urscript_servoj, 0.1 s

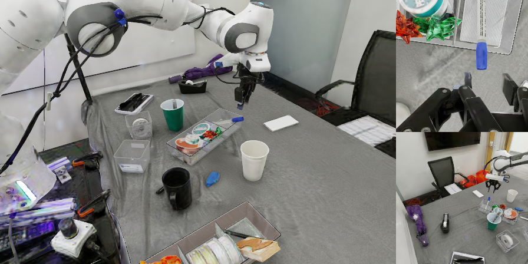R joints -17 55 21 -64 -11 114 61, 750 -33 151, -6 13 -99, 88 47 0, 43. Camera 244 -727 617, 34 75 -57, 89 -45 -6
servoj([-0.3024, 0.9577, 0.3602, -1.1234, -0.1873, 1.9863, 1.0591])
rq_move(130)

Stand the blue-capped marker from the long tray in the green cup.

servoj([-0.2928, 1.0086, 0.3609, -1.0426, -0.1680, 1.9331, 1.0533])
rq_move(129)
